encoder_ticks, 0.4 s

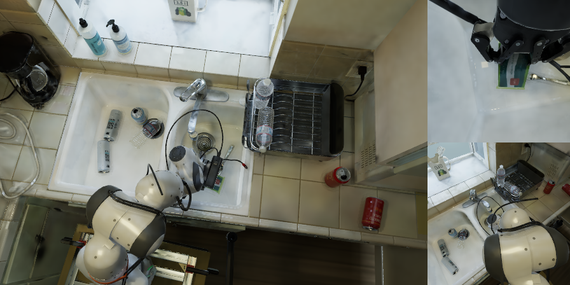R joints -21 18 -5 -141 -52 158 -59, 420 -223 -144, -6 -33 -94, 99 -13 -2, 58. Camera 175 -305 1289, 29 6 -96, 21 -98 0
1814,2253,1991,447,1453,3845,1373,58

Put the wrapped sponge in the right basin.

1818,2290,1978,451,1423,3889,1408,17
